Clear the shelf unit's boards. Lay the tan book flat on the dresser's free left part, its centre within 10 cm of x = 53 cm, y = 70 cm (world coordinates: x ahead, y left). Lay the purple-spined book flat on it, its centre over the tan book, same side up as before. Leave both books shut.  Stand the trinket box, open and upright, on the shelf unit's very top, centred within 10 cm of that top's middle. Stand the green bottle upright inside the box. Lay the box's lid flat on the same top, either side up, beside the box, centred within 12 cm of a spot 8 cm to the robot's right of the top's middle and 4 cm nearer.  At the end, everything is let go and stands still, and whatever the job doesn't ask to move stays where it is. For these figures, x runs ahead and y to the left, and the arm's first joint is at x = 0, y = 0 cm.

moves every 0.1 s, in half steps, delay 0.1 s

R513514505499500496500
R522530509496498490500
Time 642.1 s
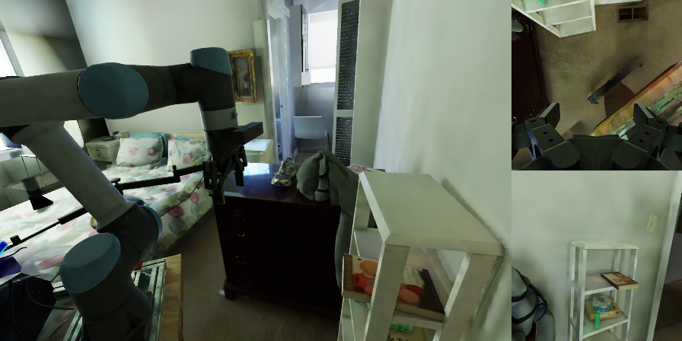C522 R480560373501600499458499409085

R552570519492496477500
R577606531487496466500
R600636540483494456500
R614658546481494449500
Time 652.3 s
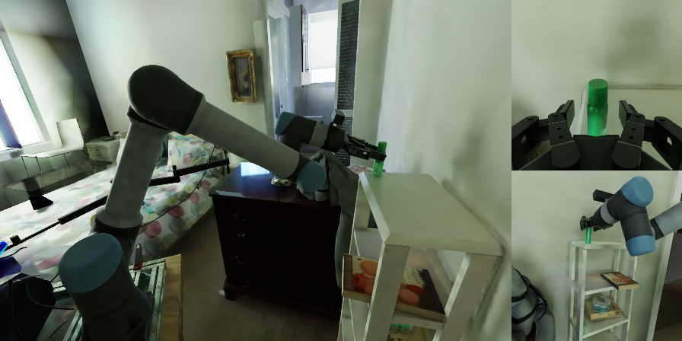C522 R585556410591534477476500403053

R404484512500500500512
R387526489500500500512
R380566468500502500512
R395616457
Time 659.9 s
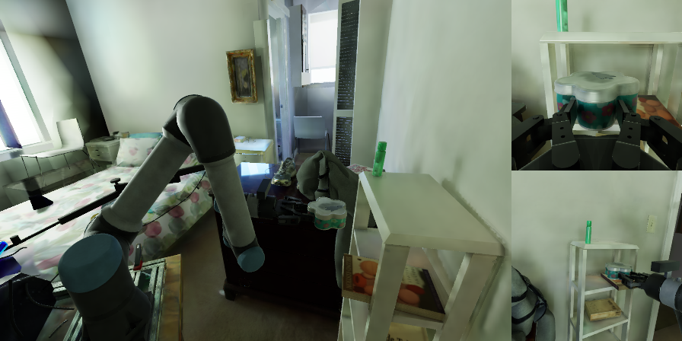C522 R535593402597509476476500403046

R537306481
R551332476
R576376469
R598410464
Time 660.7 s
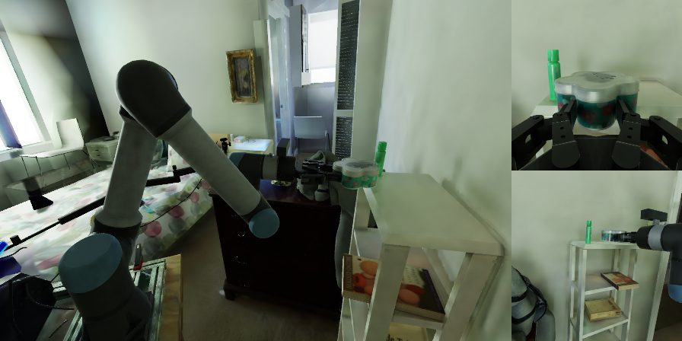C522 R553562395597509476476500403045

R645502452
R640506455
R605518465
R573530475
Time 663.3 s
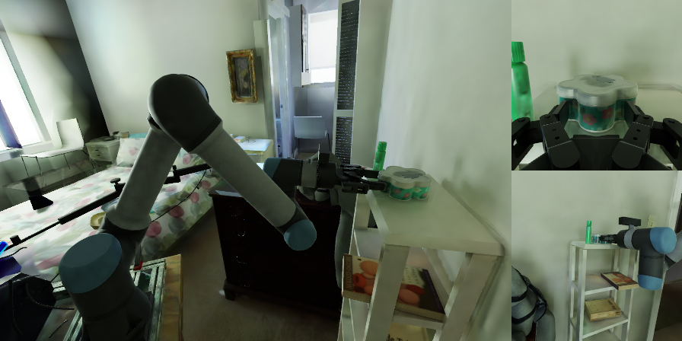C522 R576565388596509475475500403065

R511468497
R509478497
R506484497
R503486497
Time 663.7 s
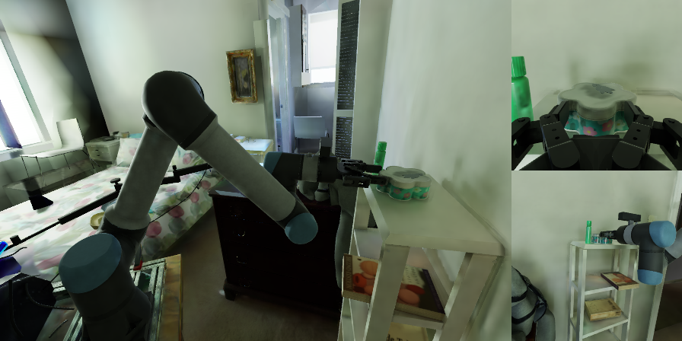C522 R577562387596510474474500403065

R501488499500502497460
R501488499500502497460
R500490500500502497460
R500492500
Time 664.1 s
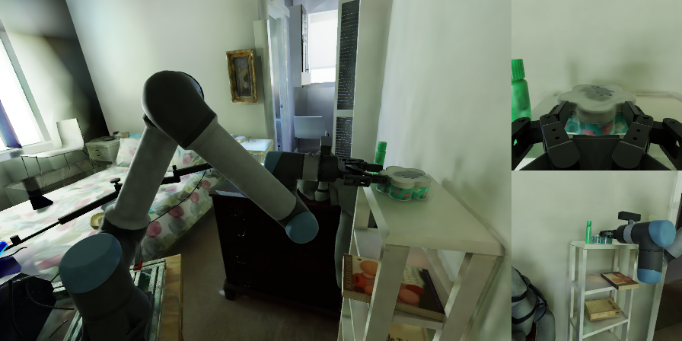C522 R578561387596509473473500404050

R499496501500500500460
R499498501500500500460
R499500501500500500460
R499502501500500500460
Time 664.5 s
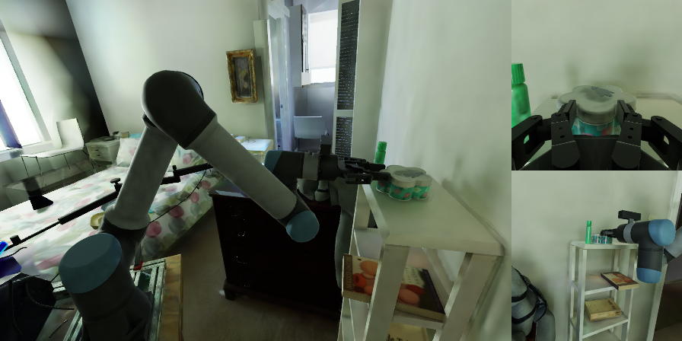C522 R578560387596509473473500404048

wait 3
R500488500
R500474500
R500456494
R497442489
R491450453
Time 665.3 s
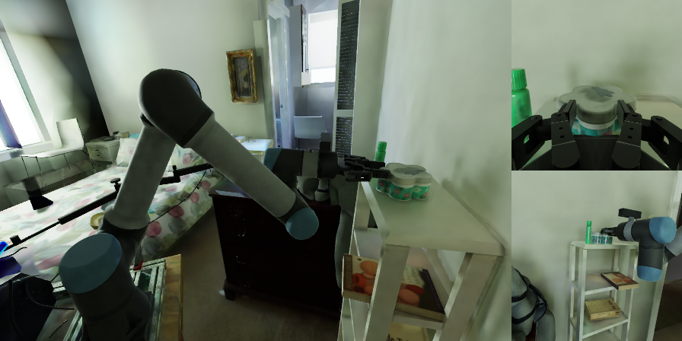C522 R577558387596509473473500404048

R483462419500498500490
R476476388
R470488368
R466494355500496500490
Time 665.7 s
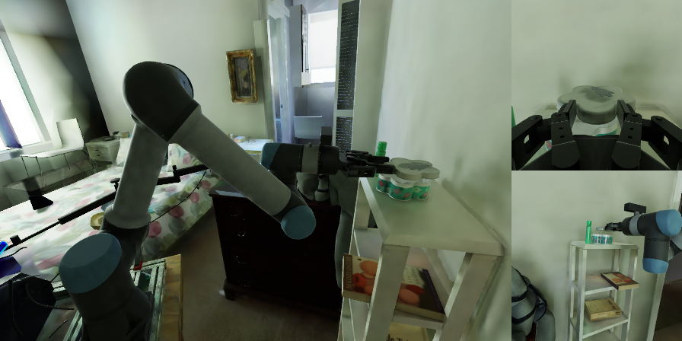C522 R575552377596509474474500404048

R465496351
R469514372
R474530395
R482554432
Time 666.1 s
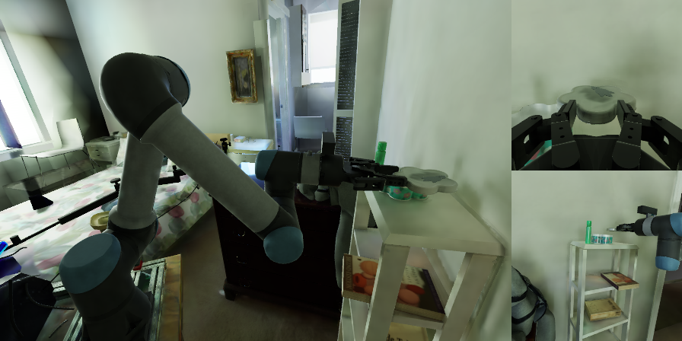C522 R572553363596509475475500403048

R490572460
R495580480
R497582491
R499572496
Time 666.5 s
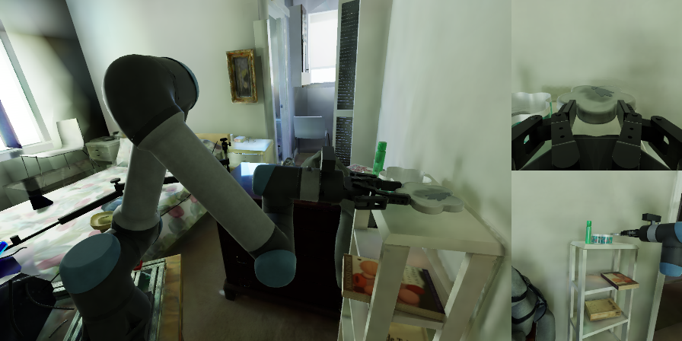C522 R570561356597508475475500403048

R499562499
R499544499
R500530500
R501520499
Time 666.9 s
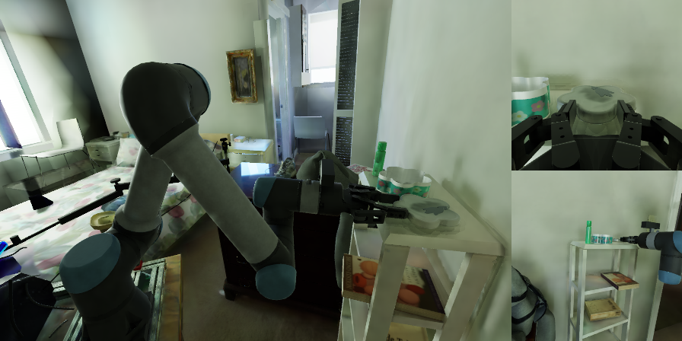C522 R570566356597508475475500403048

R501512499
R501510499
R501506499
R500506500
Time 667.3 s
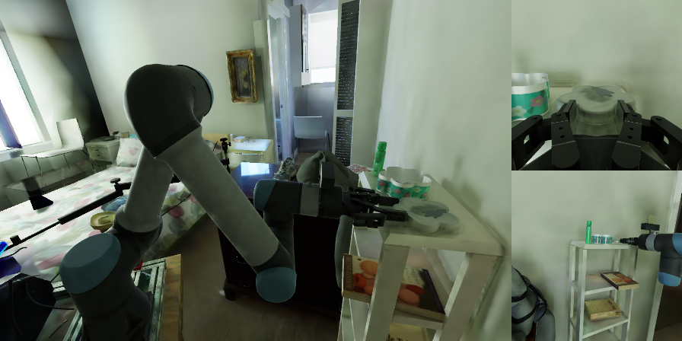C522 R570568356597508475475500403048

hold
hold
hold
hold
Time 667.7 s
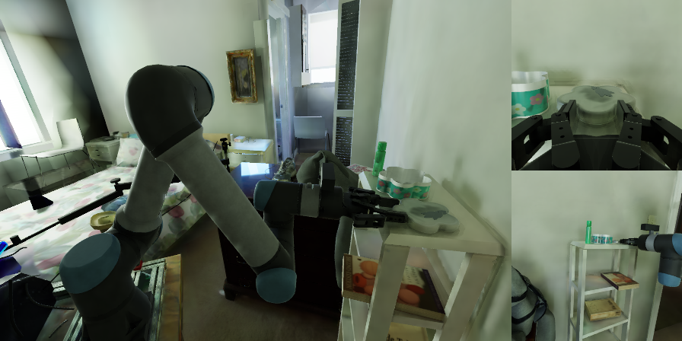C522 R570568356596508475475500403048

R499498499500500500517
R499498499500500500517
R499498499500500500517
R500498500500500500517
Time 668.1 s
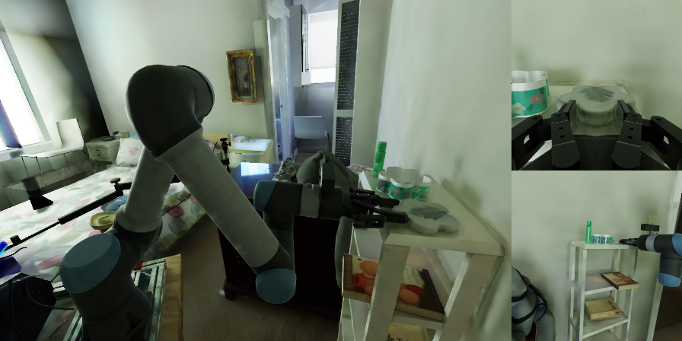C522 R570569356596509475475500403050

R500496500500500500514
hold
hold
hold
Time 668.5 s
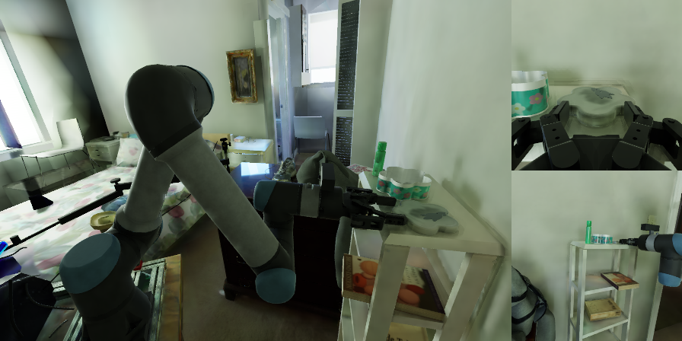C522 R570568356596509475475500403064

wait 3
R490488504
R483474508
R467452521
R454432530
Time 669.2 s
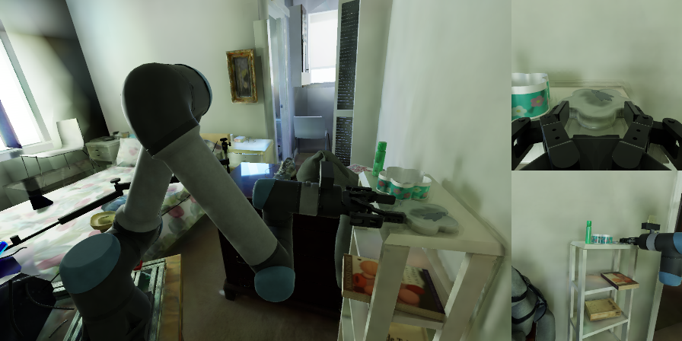C522 R569566357596509475475500403064

R462432567501500507489
R474438603503500511489
R491450636504500518489
R504460660507500521490
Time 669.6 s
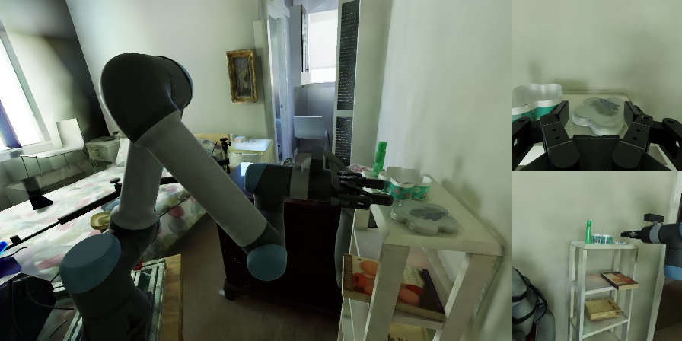C522 R565558365596512475475500403054

R512466674505500523500
R517468683507500524500
R517468686507500524500
R519468687507500524500
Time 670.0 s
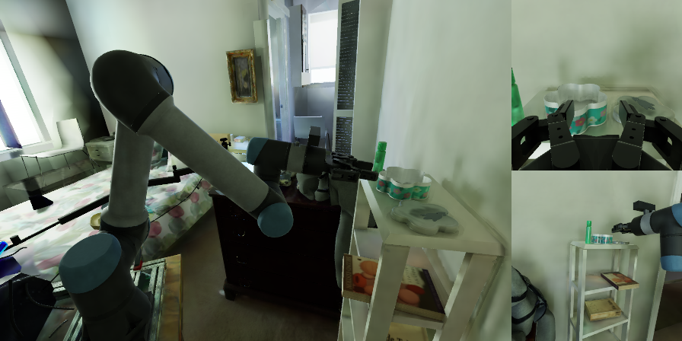C522 R567555383595521476475500403053

R518470674507500521500
R515472660505500520500
R511478628504500516500
R509484599503500511500
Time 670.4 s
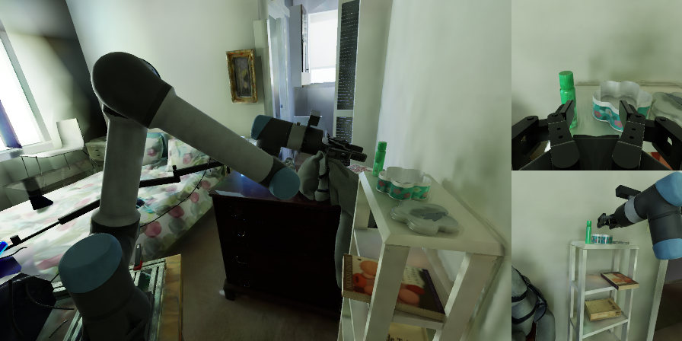C522 R569551404592530477475500403053

R506492564501500507500
R503496538
R504500521
R503502511
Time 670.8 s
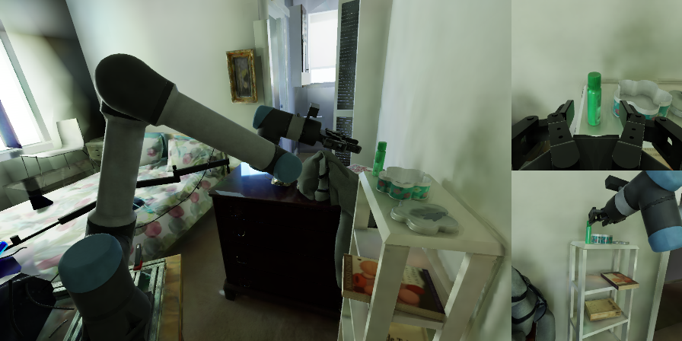C522 R570550413591534477475500403053

R503504506
R503504503
hold
hold
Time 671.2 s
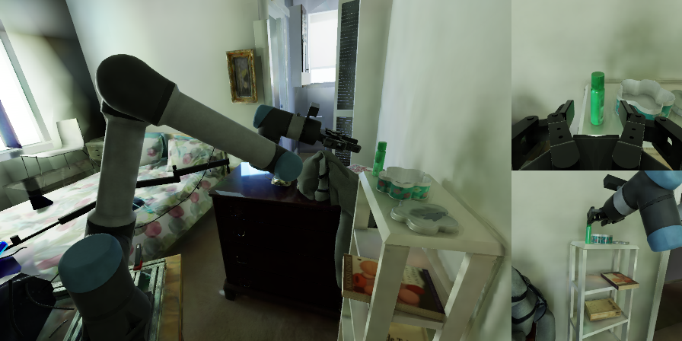C522 R570550414591534477475500403053

hold
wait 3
R514504495
R527510491
R550518486
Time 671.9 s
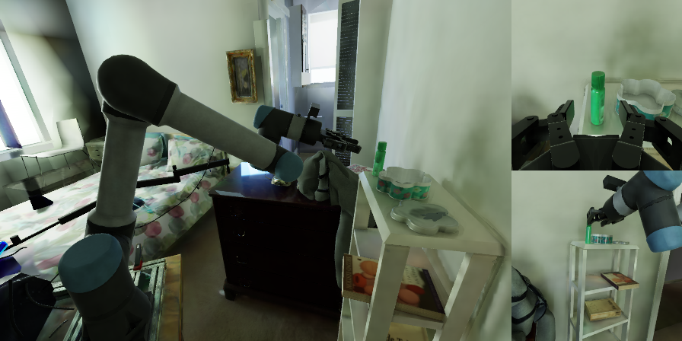C522 R570550414591534477475500403053

R567524480
R577528479
R581530478
R571526482
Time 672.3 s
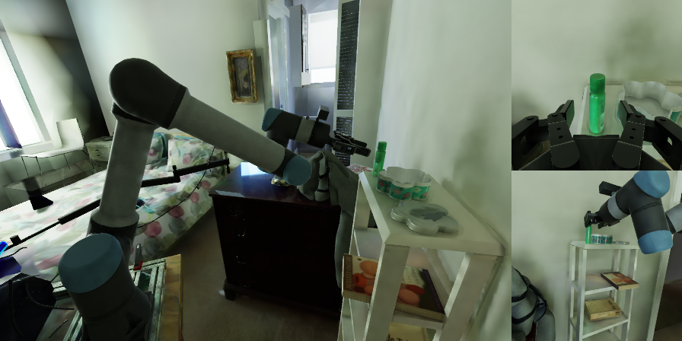C522 R577553412591534477475500403053

R560522484
R541514488
R526508492
R514504497500500500460
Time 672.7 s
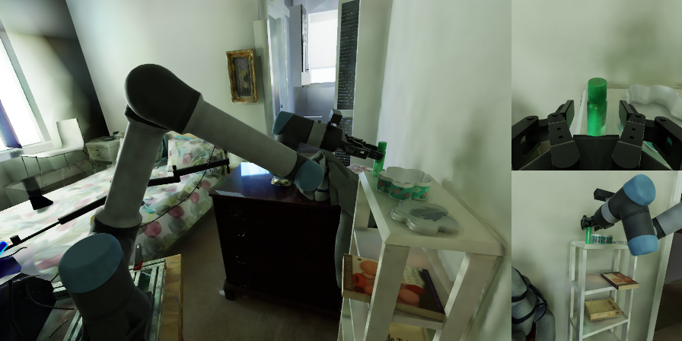C522 R585556410591534477475500403053

R507502499500500500460
R503502500500500500460
hold
R500500500500500500462
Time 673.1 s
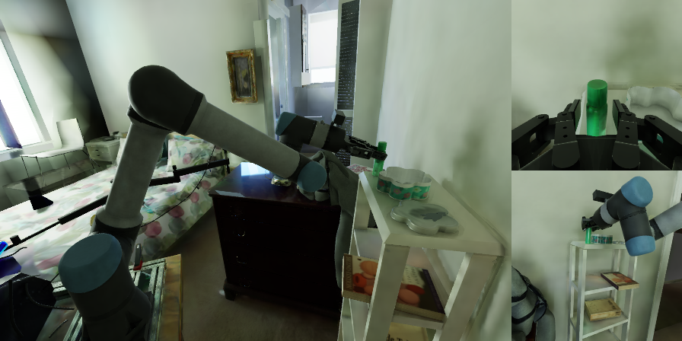C522 R586556410591534477475500403024

R499500501500500500476
R497500500500500500476
R497500500500500500476
R497482500
R499464501
R499434501
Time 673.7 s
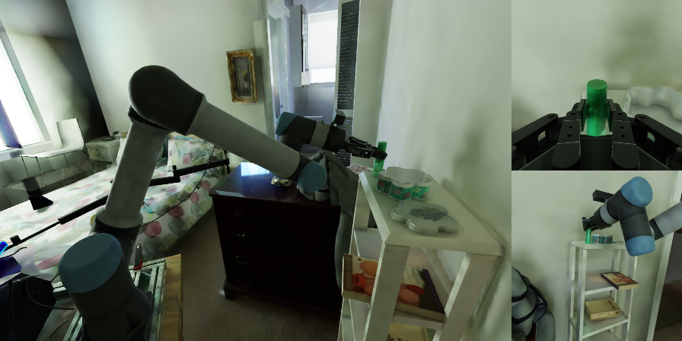C522 R586556410591534477475500403024

R499406501
R502400484
R504400466
R510424429
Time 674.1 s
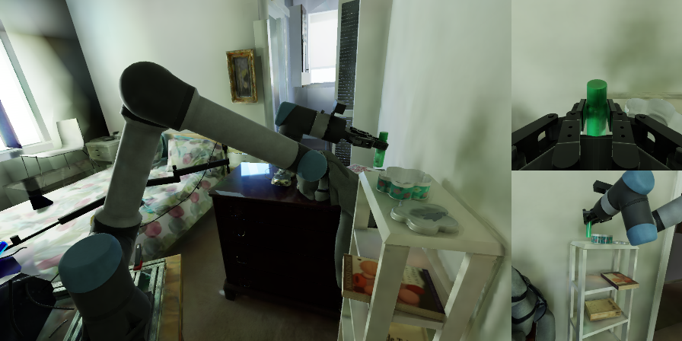C522 R586548409591534477475500403024

R515448400
R518468374
R521482360
R518504374
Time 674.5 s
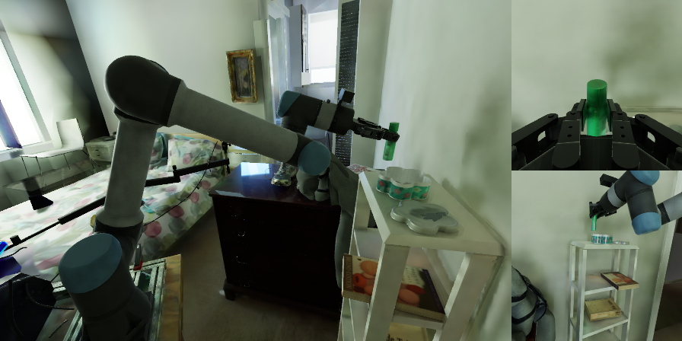C522 R588541399591534477475500403024

R514522393
R509546428
R504566455
R502574476
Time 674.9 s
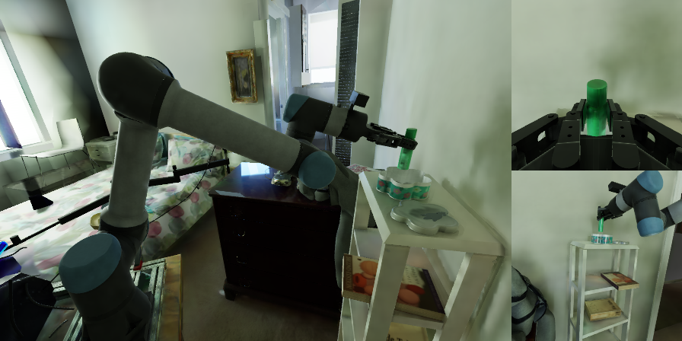C522 R590543386591534477475500403024

R499578487
R499568493
R499558496
R499542499
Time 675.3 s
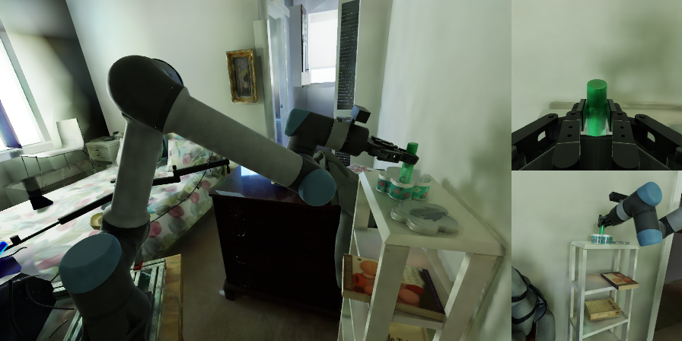C522 R590551384591534477475500403024

R499528499
R500516500
R500510500
R500506500
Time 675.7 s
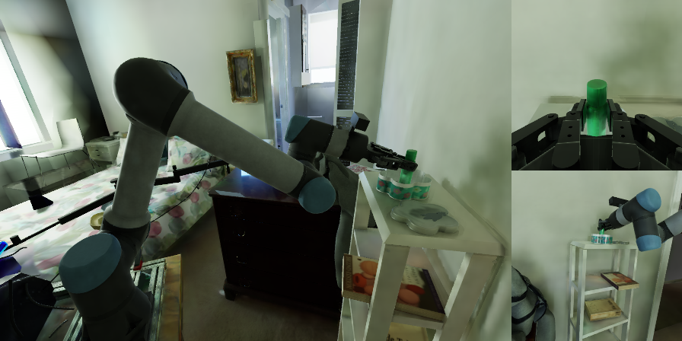C522 R590555384591534477475500403024

R499504499
hold
hold
hold
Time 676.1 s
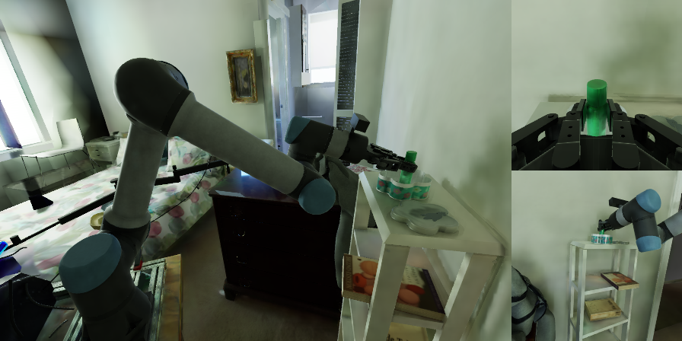C522 R590556384591534477475500403024

hold
hold
hold
R500498500500500500523
R500498500500500500523
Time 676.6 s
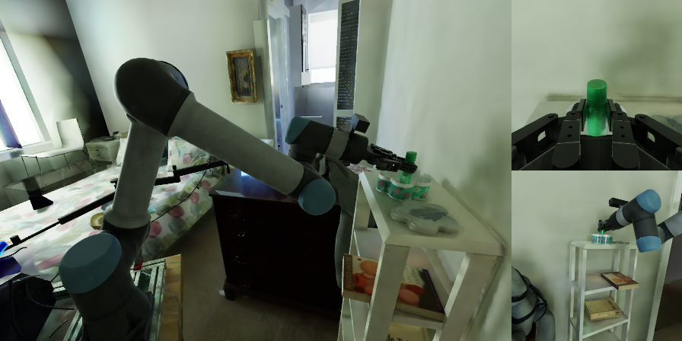C522 R590556383591534477475500403024

R500498500500500500523
R500498500500500500523
R500496500500500500517
R500498500
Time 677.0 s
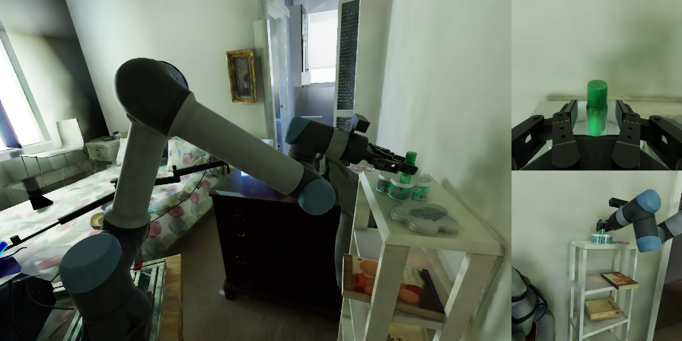C522 R590556383591534477475500403046

R501498501
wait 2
R483492505
R466486511
R432474518
R400464526
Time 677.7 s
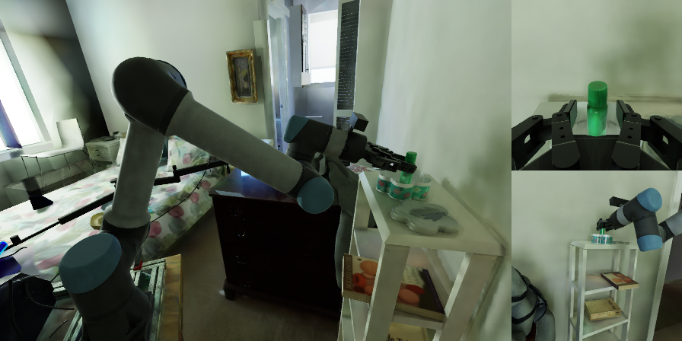C522 R588554384591534477475500403047

R375482537500500500460
R356502544500500500460
R352546551500502500460
R349584556
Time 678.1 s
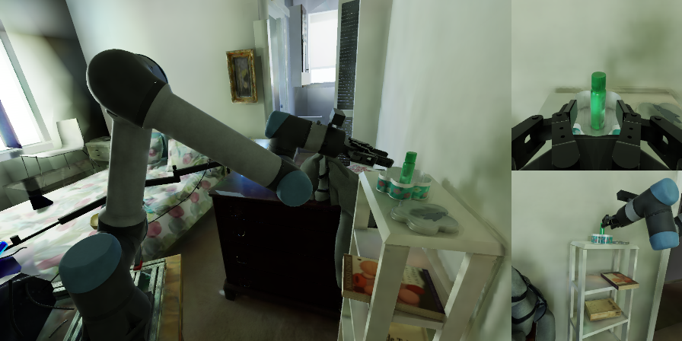C522 R573552389591534477475500403032

R372626548500508500469
R396658542500512500484
R424686531500518500494
R446706521499522499494
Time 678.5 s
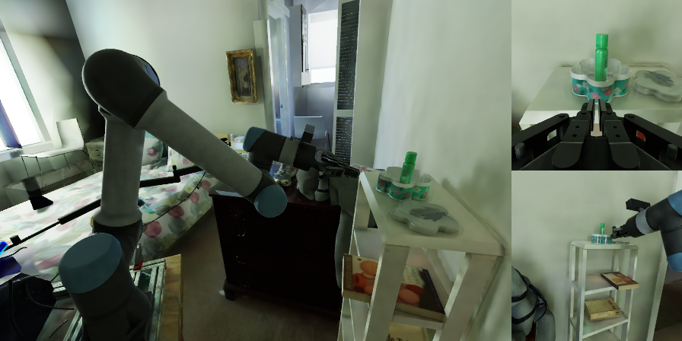C522 R559567394590534474472500404002

R461718515499524499500
R469724511499526499500
R473728509499526499500
R476730509499526499499
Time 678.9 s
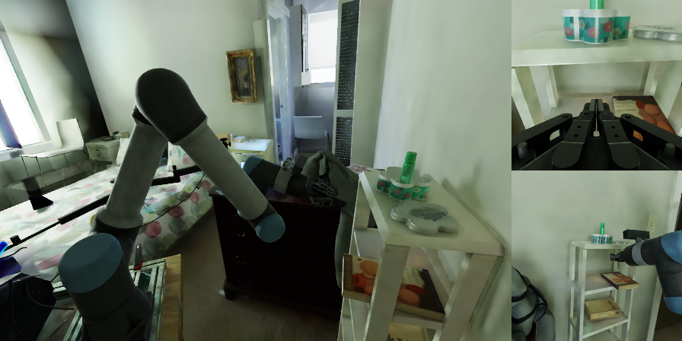C522 R555593396587533465462500407001

R476730509499526499499
R477730508499526499499
R477730508499526499499
R477730508500526497499
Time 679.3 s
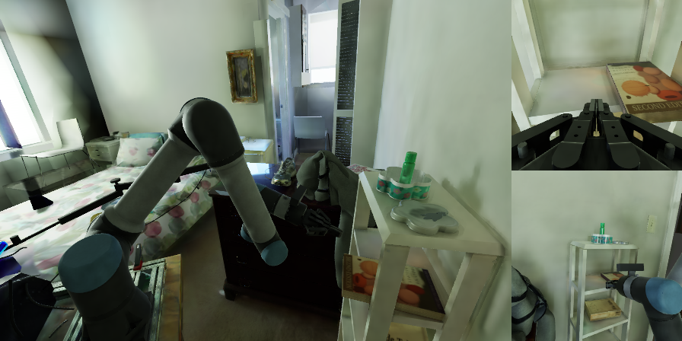C522 R553619397583532455453500412001

R482720495500524497499
R486710486500524497499
R495686457499518499499
R506666434499514499499
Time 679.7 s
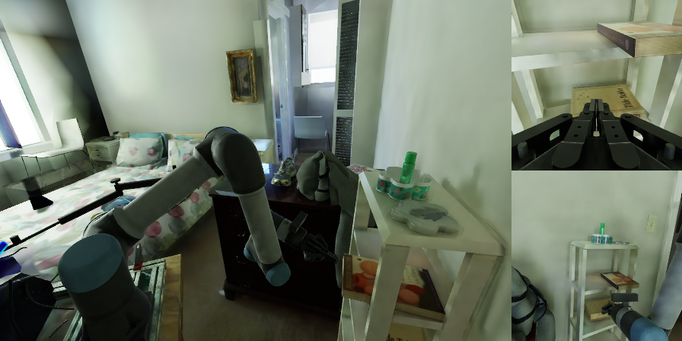C522 R552642397579532448445500416001

R515638411499510499499
R522618396
R520590406
R517568423
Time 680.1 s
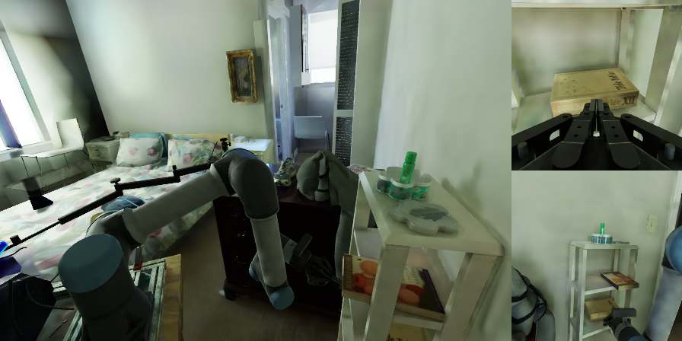C522 R554661386577531444441500419001

R510544446
R505528468
R502516482
R499510490
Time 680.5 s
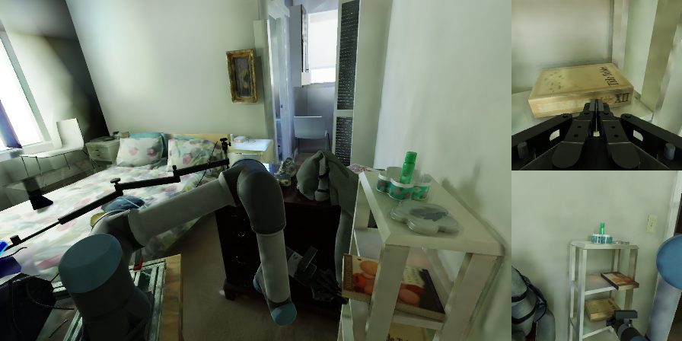C522 R555665381577531443441500420001

R497508494
R497506497
R496506498
R497504500
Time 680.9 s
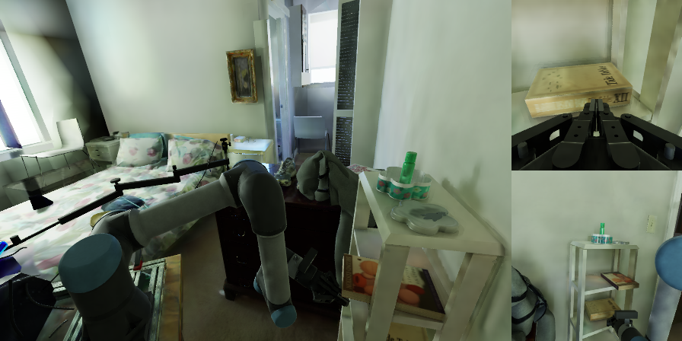C522 R555666380577531443440500420001

hold
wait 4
R509500486500508500499
R516500471500516500499
R534500440500536500499
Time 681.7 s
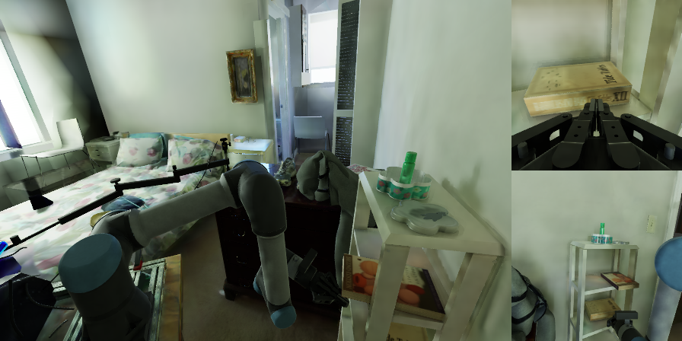C522 R555666379576531443440500420001

R548500415501552501499
R562500394501564501499
R569498381500572500499
R572496376500576500499
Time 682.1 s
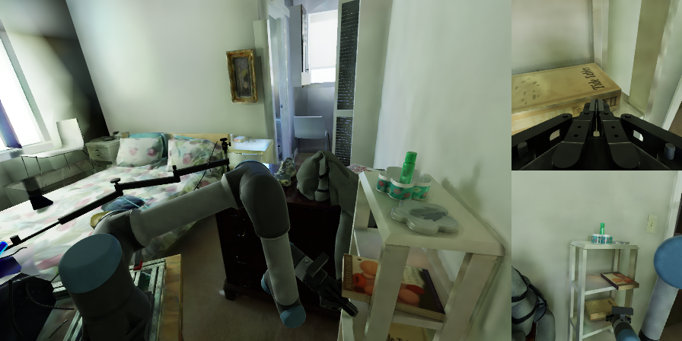C522 R560668370564532430426500432001

R572494373499578499499
R568492377499570499499
R563490384499562499499
R550490396499542499499
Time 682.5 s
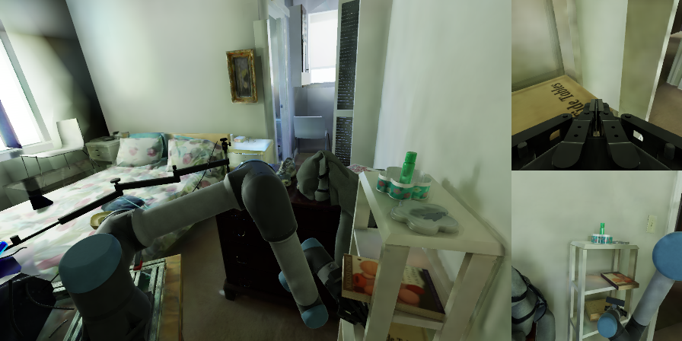C522 R568668356539533414409499459001

R542488408501528499499
R530496427504516499499
R522504445508508500499
R516514465513504502499
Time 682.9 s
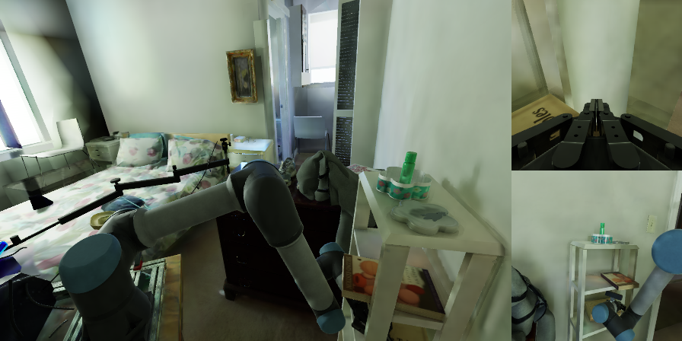C522 R573669344526533409404499472001

R510522479514502503499
R506518494513500502499
R501512507510500502499
R498504516507500502499
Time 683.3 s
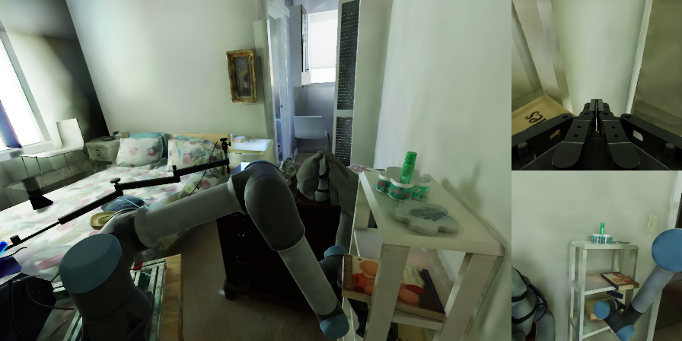C522 R574671342525538411404499473001

R497500523506500500499
R495496527507500502499
R494496531507500502499
R492496535508500503499
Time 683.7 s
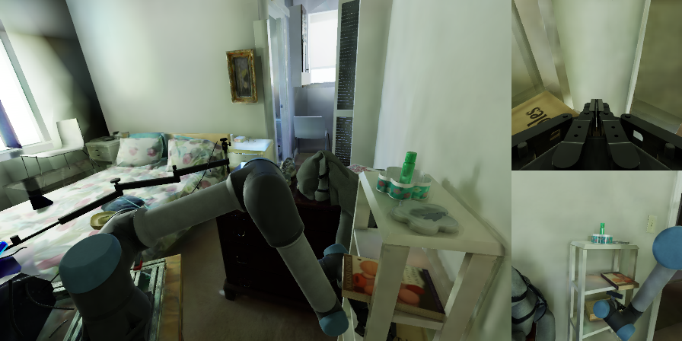C522 R574672343525540412404500473001

R491498537508500503499
R492498538508500503499
R492498538508500503499
R492500538507498502499
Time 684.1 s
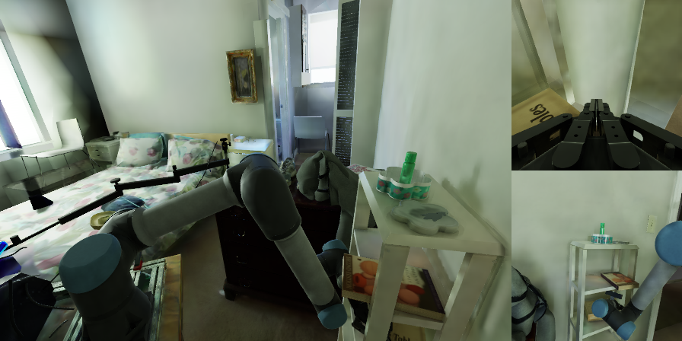C522 R573671347524543413404500474001

R492500538507498502499
R492500538507498502499
R494500539507498502499
R494486534489498497499
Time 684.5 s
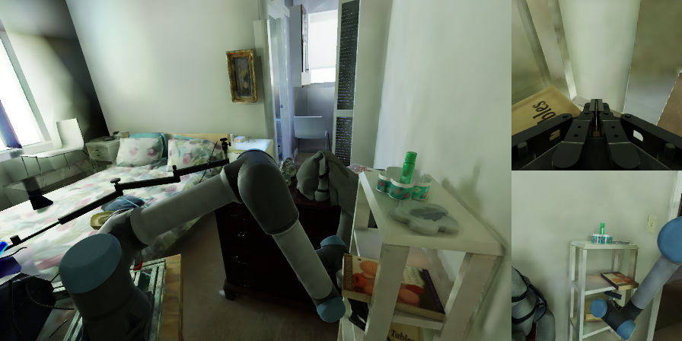C522 R572671351524545414404500473001

R495472530473496492499
R505470526469480491499
R515472522471466489499
R524480519480448491499
